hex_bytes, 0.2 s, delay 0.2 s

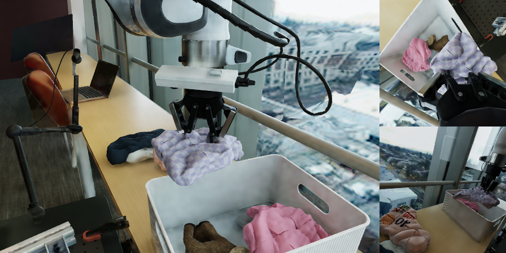R 26 268 533, -1 100 -1, -95 -1 31, 40. Camera 527, 0 39 92, 100 0 0

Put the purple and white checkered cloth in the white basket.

86C7A4957800800800FCE
